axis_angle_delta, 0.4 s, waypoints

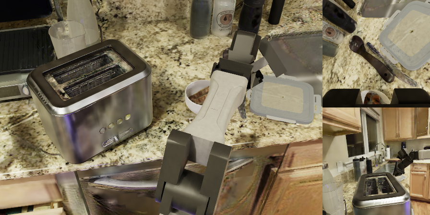R 531 -276 96, 67 -37 -64, -74 -40 -54, 12. Camera -116 -11 711, 69 -10 -71, -15 -99 0

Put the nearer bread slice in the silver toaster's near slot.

position: -0.8 0.0 4.7; rotation: -0.25 -0.96 0.15 2.0; gripper: 1.0
